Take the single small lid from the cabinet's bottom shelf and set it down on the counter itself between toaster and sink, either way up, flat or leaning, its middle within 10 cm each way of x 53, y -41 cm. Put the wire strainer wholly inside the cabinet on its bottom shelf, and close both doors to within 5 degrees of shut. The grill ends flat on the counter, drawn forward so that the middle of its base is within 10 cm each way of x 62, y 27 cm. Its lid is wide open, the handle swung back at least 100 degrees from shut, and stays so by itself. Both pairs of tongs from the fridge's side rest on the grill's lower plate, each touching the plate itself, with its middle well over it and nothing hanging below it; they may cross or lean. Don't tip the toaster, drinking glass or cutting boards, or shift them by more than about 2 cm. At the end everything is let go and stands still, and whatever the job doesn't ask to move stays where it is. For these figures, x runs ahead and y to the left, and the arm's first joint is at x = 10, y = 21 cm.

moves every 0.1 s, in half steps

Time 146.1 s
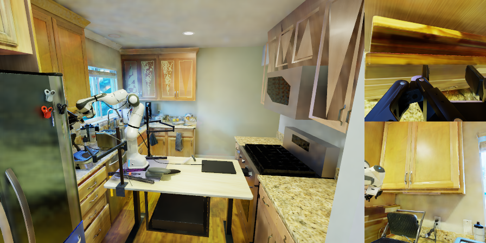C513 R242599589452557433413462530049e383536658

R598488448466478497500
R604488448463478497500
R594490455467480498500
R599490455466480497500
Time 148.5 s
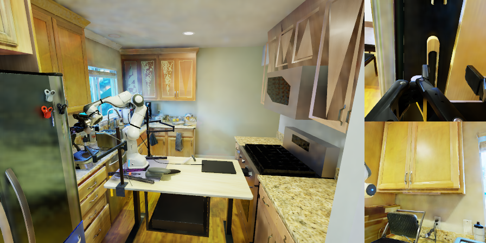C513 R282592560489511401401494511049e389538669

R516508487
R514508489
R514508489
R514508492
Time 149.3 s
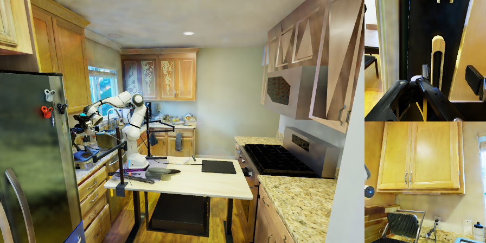C513 R284593558490509401401494510049e388538670

hold
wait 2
R497502472
R496506442
R492512415501500499500
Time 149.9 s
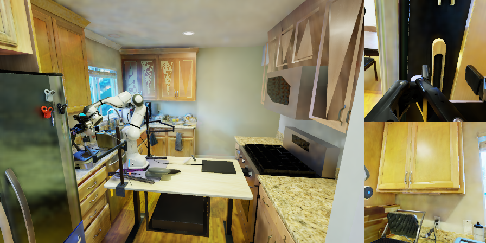C513 R285593555489507401401494511049e387538669

R488516419
R479520411
R474520405
R475516423
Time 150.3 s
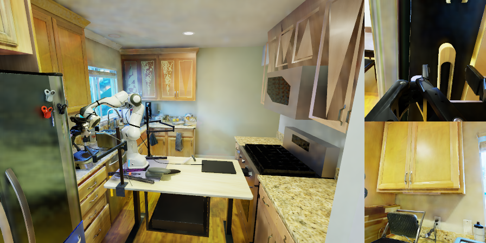C513 R285594544489507401401495510049e382536664

R476516433
R476512442
R478508452
R481506457
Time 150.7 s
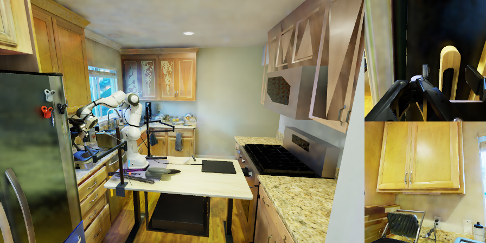C513 R284596537489508401401495510049e377536659

R483506469501502499492
R486506477501502499492
R487504484503502500494
R490504487
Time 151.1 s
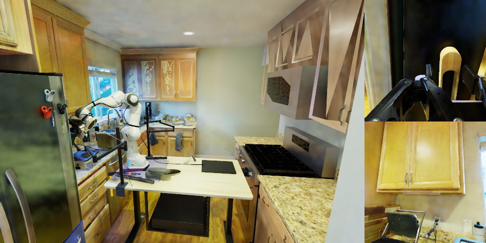C513 R283596535489508401401495511040e376535658

R490502487
R492502489
R492504491
R493504496
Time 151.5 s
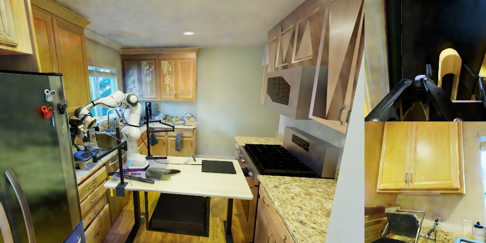C513 R282596533489509401401495511040e375535657

R496502501
R497500503
R499498504499500499494
R501498504499500499494
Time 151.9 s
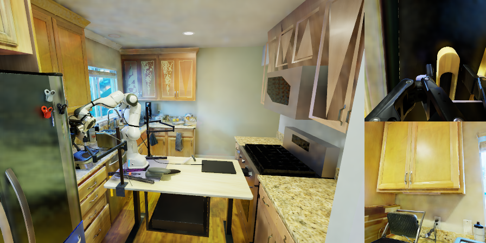C513 R281597533488509401401495511036e375535656

R503498503
R504498501
R504498501
R504498501
R504498501
R504498501
R504498501
R504498501
R504498501499498499467
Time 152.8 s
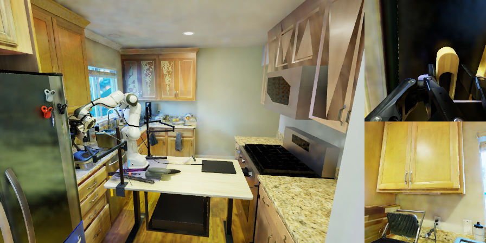C513 R281597533488509401401495511033e375535656

R504498501499498499467
R503498503500498500470
R503498500500498500476
R501500501500500500476
R501500501500500500476
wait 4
R504498516
R505496531
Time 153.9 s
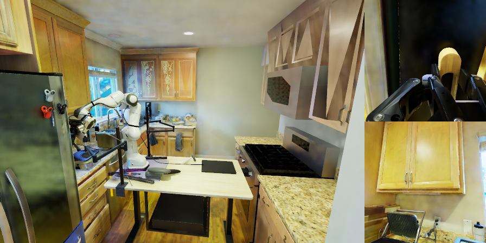C513 R282596534489508401401496511025e375535656

R507490550
R508486559
R508482559
R510486544
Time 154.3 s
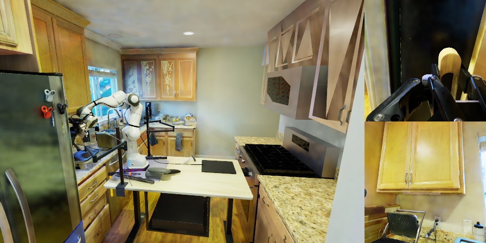C513 R282595540488509401401496512025e379536660

R510488535
R508492528
R505494525
R504494524
